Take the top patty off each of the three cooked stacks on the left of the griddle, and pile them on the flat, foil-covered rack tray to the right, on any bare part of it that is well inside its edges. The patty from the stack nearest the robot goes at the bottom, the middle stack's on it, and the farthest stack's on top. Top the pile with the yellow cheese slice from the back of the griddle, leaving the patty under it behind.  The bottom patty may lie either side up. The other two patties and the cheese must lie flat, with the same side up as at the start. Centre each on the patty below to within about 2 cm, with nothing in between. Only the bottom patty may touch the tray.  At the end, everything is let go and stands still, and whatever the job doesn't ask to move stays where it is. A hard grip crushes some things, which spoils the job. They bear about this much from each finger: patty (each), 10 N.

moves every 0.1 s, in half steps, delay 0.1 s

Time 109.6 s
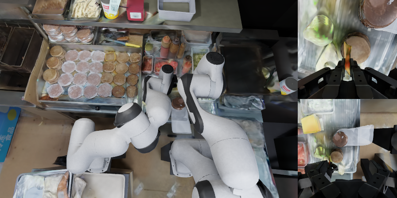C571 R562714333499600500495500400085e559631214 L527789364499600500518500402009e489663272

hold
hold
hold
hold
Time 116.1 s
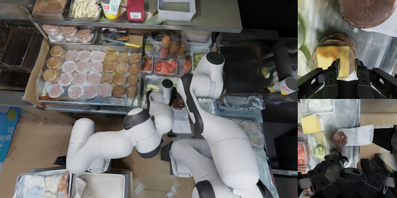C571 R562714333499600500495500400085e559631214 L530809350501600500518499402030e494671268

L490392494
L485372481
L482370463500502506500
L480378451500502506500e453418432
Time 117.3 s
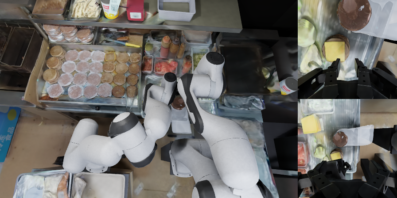C571 R562714333499600500495500400085e559631214 L531783347501600499518499402030e486655259

L496500498
hold
hold
hold
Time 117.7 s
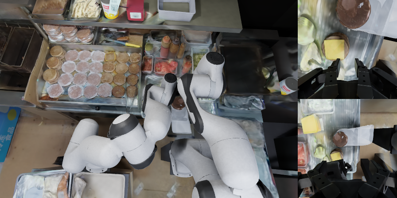C571 R562714333499600500495500400085e559631214 L530782346500600500517500402030e486655258

hold
hold
hold
hold
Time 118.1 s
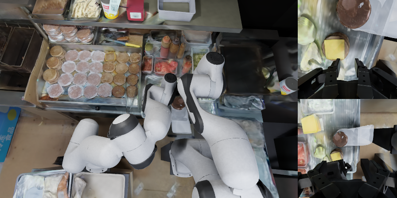C571 R562714333499600500495500400085e559631214 L530782346500600500518500402030e486655258

hold
hold
hold
hold
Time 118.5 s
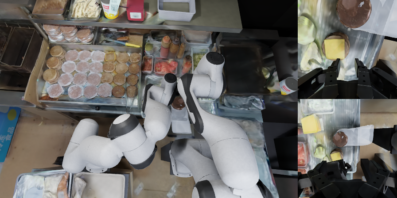C571 R562714333499600500495500400085e559631214 L530782346500600500518500402030e486655258

hold
hold
hold
hold
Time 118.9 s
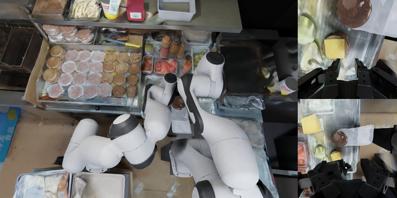C571 R562714333499600500495500400085e559631214 L530783346499600500518500402030e486655258

done
